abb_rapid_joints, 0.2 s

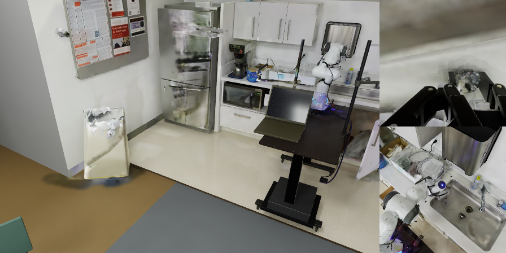R joints -9 41 14 -107 28 152 -99, 653 100 15, 10 36 -93, -97 26 -1, 35. Camera -3036 -241 1180, 76 45 -46, 51 -86 0
MoveAbsJ [-8.6,40.9,14.2,-107.3,27.8,152.1,-98.9], vmax, fine, tool0;
g_MoveTo 35.0;

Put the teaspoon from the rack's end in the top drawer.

MoveAbsJ [-13.8,37.4,14.3,-111.1,27.9,150.0,-103.4], vmax, fine, tool0;
g_MoveTo 0.0;
